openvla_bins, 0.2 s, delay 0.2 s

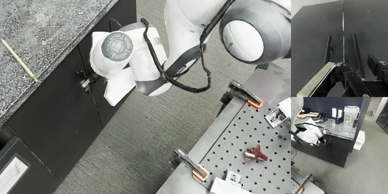R -166 -61 1109, -30 15 94, -65 69 -32, 41. Camera 817, 0 -45 -89

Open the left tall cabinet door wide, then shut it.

128 127 128 128 128 128 115
